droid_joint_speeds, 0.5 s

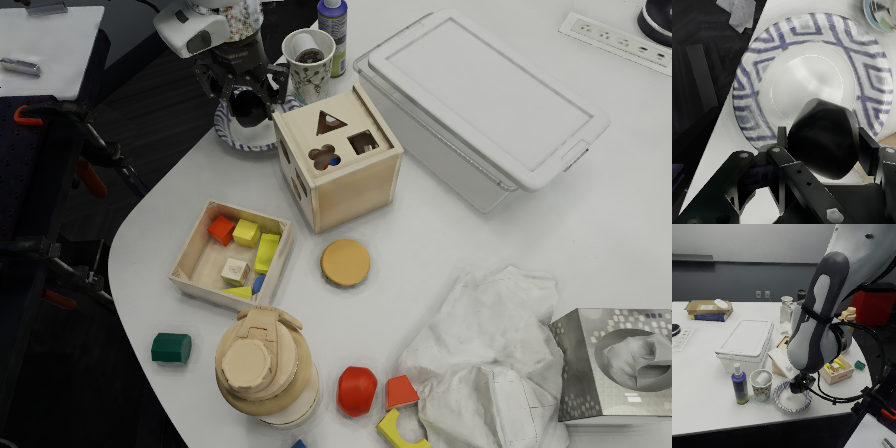R joints 32 39 -5 -137 33 175 94, 420 165 76, 0 1 -100, 98 -18 -1, 57. Camera 530 -327 612, 2 46 -89, 100 -6 0

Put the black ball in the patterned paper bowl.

[-0.09, 0.14, 0.09, 0.05, 0.04, 0.10, -0.05, 0.80]
